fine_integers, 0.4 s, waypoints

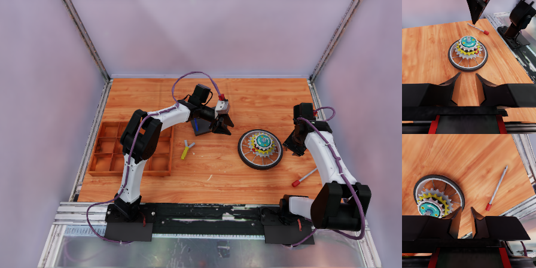R 237 -337 115, 31 -26 -91, -66 -75 -1, 25. L 335 -93 119, -27 -93 -27, -96 27 3, 39. Camera -181 8 936, 51 3 -86, 2 -100 -2
23664,-33699,11512,27511,-10424,5925,2488,33469,-9331,11870,11887,-15309,8668,3930

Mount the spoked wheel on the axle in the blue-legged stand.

16616,-40526,6931,27156,-14037,2084,2598,33470,-9330,11868,11881,-15314,8676,3924
